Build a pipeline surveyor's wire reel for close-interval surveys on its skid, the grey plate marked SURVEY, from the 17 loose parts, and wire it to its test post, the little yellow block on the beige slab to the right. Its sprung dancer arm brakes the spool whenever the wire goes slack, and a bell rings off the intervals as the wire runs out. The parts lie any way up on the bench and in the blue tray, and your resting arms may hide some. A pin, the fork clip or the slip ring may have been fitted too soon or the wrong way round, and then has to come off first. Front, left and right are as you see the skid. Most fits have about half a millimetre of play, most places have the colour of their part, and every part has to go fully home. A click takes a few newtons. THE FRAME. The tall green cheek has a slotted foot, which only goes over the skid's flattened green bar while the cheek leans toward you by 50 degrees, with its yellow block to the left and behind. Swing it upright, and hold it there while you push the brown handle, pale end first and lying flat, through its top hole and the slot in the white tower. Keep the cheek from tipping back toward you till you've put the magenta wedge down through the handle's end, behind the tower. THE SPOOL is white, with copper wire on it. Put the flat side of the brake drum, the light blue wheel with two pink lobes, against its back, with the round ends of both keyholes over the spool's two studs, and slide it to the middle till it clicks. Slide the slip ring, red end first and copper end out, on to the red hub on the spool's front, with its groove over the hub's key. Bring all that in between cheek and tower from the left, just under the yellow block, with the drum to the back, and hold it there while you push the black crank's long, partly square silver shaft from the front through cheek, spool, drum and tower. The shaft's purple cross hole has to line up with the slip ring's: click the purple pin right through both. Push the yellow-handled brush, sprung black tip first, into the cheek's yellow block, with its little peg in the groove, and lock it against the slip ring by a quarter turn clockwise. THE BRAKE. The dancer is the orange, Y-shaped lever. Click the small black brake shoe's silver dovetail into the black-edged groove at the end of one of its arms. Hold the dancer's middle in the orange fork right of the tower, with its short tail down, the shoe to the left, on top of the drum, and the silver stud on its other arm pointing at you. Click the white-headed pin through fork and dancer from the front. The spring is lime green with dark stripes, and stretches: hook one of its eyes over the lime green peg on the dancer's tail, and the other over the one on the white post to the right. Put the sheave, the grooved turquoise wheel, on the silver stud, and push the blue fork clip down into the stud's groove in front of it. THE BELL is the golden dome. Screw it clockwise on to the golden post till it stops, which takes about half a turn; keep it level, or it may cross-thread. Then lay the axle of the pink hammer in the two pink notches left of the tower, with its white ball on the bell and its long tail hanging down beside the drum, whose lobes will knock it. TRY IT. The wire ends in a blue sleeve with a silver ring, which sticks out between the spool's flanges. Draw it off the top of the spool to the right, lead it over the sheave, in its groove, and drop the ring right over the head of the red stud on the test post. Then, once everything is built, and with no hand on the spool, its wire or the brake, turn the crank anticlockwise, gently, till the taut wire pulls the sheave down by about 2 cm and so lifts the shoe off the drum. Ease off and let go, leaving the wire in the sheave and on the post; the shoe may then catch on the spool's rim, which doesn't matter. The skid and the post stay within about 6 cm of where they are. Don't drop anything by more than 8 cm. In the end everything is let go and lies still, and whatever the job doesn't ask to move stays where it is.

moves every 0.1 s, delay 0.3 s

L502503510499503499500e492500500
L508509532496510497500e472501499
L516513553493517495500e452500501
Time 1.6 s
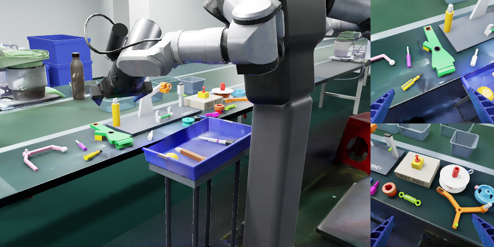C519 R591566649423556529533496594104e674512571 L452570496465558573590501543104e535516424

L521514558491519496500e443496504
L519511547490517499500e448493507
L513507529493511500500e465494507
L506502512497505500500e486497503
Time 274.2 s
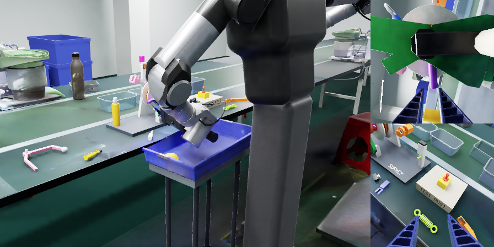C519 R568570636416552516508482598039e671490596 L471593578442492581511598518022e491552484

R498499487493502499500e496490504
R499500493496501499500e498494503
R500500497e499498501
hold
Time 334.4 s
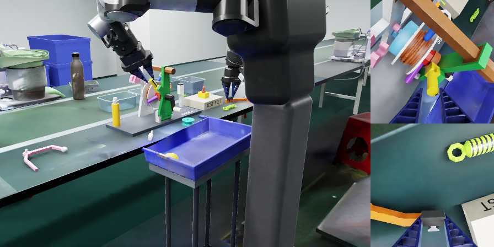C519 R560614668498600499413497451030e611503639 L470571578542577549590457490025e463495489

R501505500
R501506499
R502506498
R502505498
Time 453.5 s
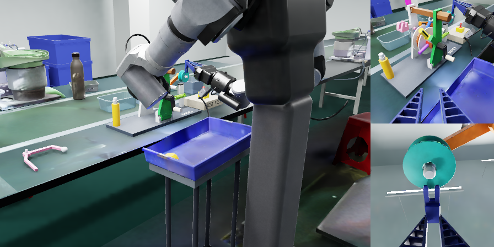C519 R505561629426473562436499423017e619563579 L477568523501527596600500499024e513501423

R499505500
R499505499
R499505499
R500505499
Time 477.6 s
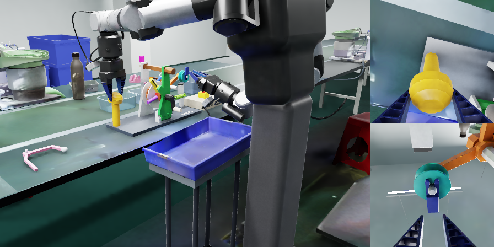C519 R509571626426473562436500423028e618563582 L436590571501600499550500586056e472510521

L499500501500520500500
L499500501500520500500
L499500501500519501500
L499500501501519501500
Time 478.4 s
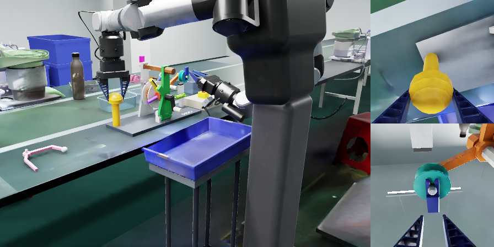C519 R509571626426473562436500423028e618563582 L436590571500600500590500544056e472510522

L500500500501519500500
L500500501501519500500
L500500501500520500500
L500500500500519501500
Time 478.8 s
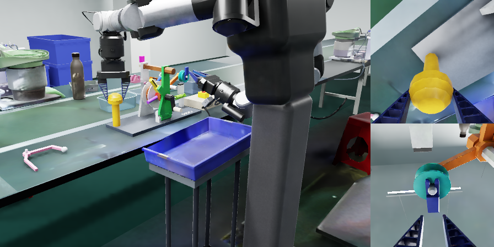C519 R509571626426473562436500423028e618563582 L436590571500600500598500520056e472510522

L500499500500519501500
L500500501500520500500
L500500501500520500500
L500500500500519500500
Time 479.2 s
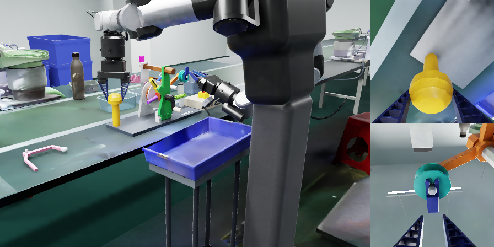C519 R509571626426473562436500423028e618563582 L436590571499600500599501487056e471510520

L500500500501519500500
L500500500501511500500
hold
hold
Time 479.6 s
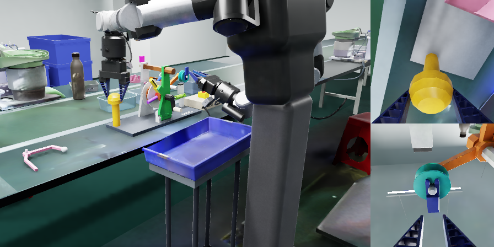C519 R509571626426473562436500423028e618563582 L436590571499600500591501458056e470510519

hold
L500499500500500499514
L500499500500500499514
L501500501500500500509
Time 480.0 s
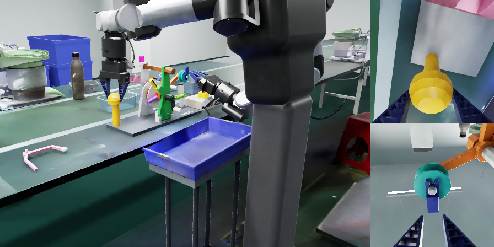C519 R509571626426473562436500423028e618563582 L436590571499600501590501456056e470510518

hold
hold
hold
L499500499499491500500
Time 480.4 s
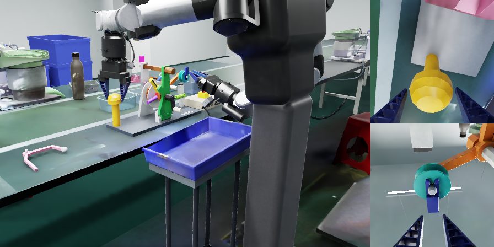C519 R509571626426473562436500423028e618563582 L436590571500600501590501456069e470510518

L500500499499483500500
L499499501500481500500
L499499501501481500500
L500499501500481500500
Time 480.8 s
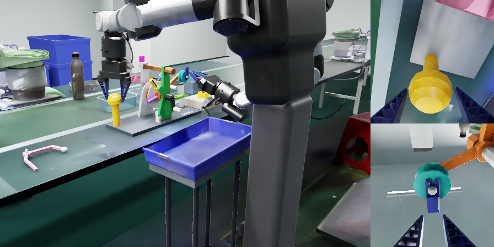C519 R509571626426473562436500423028e618563582 L436590570500600500595500468069e470510519

L500499500500482500500
L500499501500481500500
L499499500500481500500
L499499500500481500500
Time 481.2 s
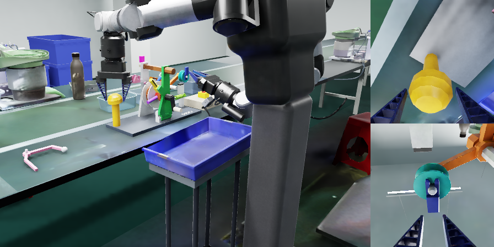C519 R509571626426473562436500423028e618563582 L436590571500600500600500492069e471510520

L500499500500481500500
L500499501500482500500
L500499501500482500500
L500499501500481501500
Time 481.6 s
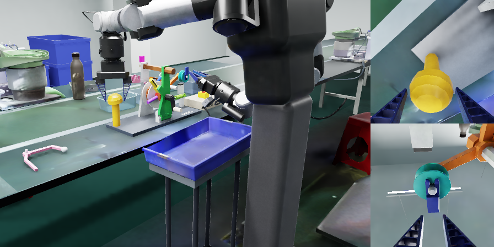C519 R509571626426473562436500423028e618563582 L436590570500600500598500521069e472510521

L500499501500481501500
L500499500500482500500
L499500499500481500500
L500500500500481500500
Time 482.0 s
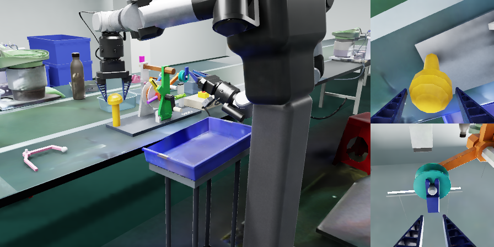C519 R509571626426473562436500423028e618563582 L436590571499600500586501551069e472510522

L500500501500481500500
L500500500500481500500
L500499500500481500500
L500499500500482500500
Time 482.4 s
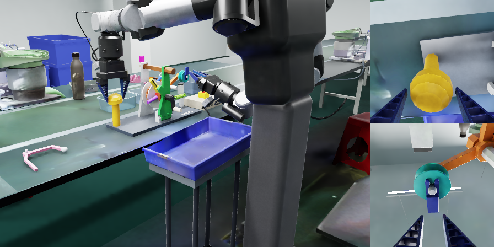C519 R509571626426473562436500423028e618563582 L436590571500600500570500571069e472510522

L499500500500481500500
L499500499500481500500
L500500500500481500500
L500500500500481500500
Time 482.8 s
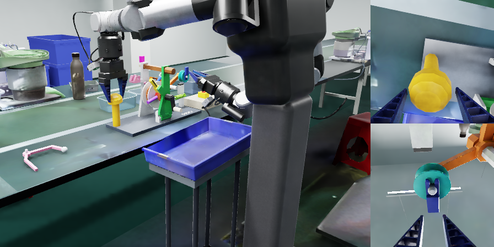C519 R509571626426473562436500423028e618563582 L436590571500600500544500590069e472510522

L500500500500482500500
L500499499500482500500
L500499500500481500500
L499500500500481500500
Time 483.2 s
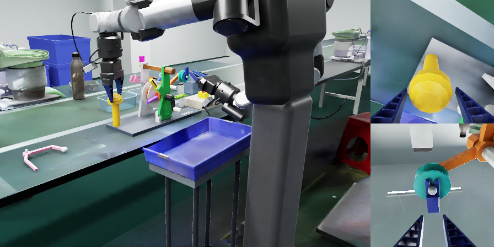C519 R509571626426473562436500423028e618563582 L436590571500600499517501599069e472511521

L500500500501482500500
L500500500501482500500
L500499500500481500500
L500499501500481500500
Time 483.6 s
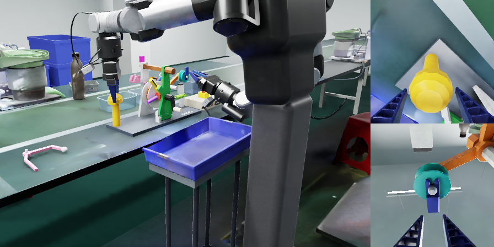C519 R509571626426473562436500423028e618563582 L436590571500600500488500599069e471511520

L499499500500482500500
L499500500500482500500
L499500500500481501500
L500500500500481501500
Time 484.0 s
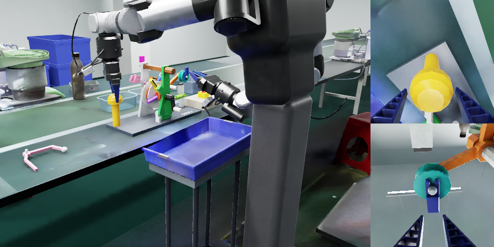C519 R509571626426473562436500423028e618563582 L436590571501600500463500593069e470512518

L500499501500482500500
L500499501501482500500
L499500500501481500500
L499500500500482500500
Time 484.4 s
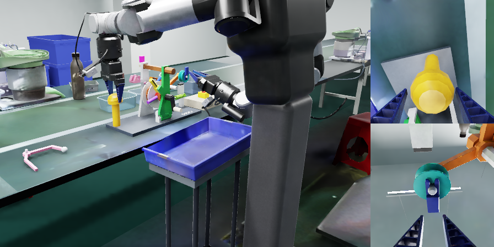C519 R509571626426473562436500423028e618563582 L436590571500600500436501576069e470512516

L500499501500482500500
L500499501500481500500
L500500500500481501500
L500499500500482501500
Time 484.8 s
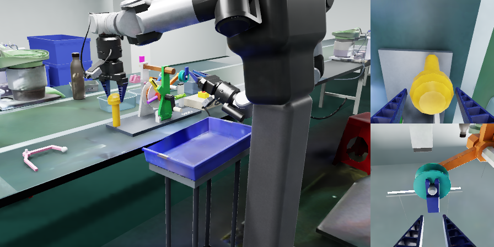C519 R509571626426473562436500423028e618563582 L436590571501600500418501558069e469513515

L500499501500482500500
L499499501500481500500
L500500500500481500500
L501500500500482500500
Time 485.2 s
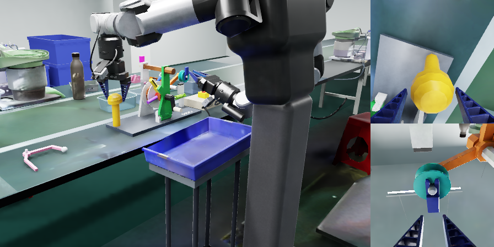C519 R509571626426473562436500423028e618563582 L436590571500600500405500532069e469514513

L500500499500482500500
L499499500500482500500
L499499500500481500500
L500499501501481500500
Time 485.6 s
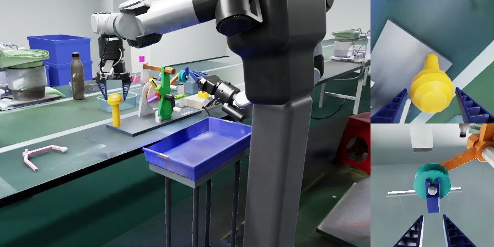C519 R509571626426473562436500423028e618563582 L436590571501600500400501500069e469514512

L501500500500482500500
L500500500500490501500
hold
hold
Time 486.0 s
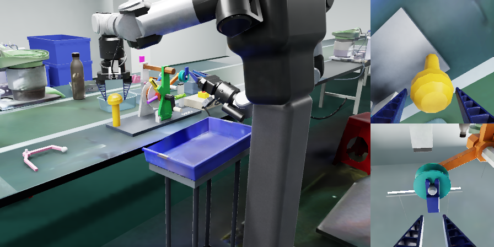C519 R509571626426473562436500423028e618563582 L436590571501600500403501475069e469515512

hold
hold
hold
L499499500500492500500
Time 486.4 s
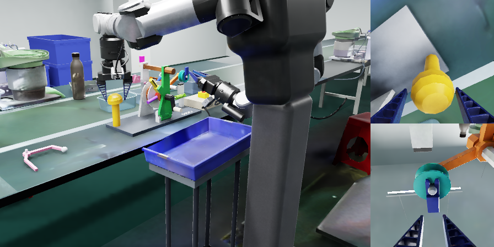C519 R509571626426473562436500423028e618563582 L436590571500600500405500470069e469515511

L499500500500483500500
L500500500500481500500
L502501500500482499500
L502500500500490499494
L502500500500498500494
L501500500500500500488
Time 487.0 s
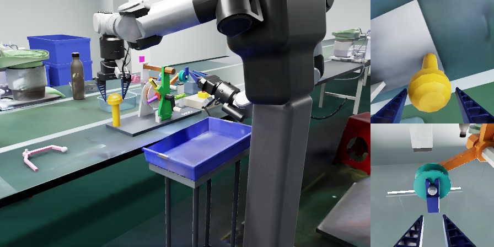C519 R509571626426473562436500423028e618563582 L435590571500600501416500445069e469516511

L500500500500500500488
L500500499499500500488
L501500500500500500488
L500500500500501500494
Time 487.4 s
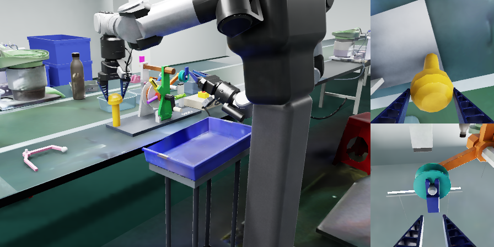C519 R509571626426473562436500423028e618563582 L436590571500600501417500444057e469516511

L500501500500500500494
L500501500500508500494
L500501500500517500504
L500501500500519500500
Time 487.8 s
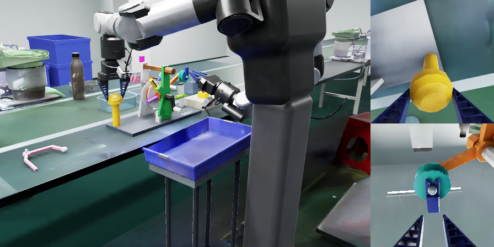C519 R509571626426473562436500423028e618563582 L436590571500600501417500444057e469516511

L500501500500519500500
L500501499500519500500
L500501499500519500500
L500501500500519500500
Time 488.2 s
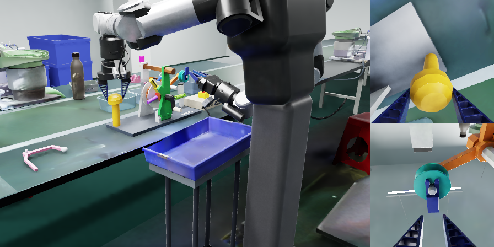C519 R509571626426473562436500423028e618563582 L436590571500600501406500465057e469515511

L500501500499519500500
L500501499499519500500
L500501499500519500500
L500501499500519500500
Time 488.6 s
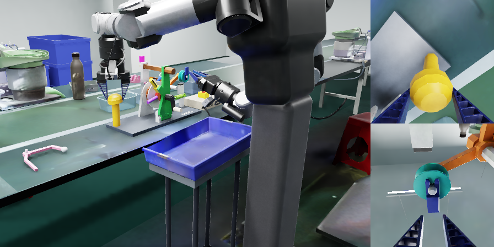C519 R509571626426473562436500423028e618563582 L436590571500600501400500494057e469515512

L500501499500518500500
L500501499500519500500
L500501500500519500500
L500501500499519500500
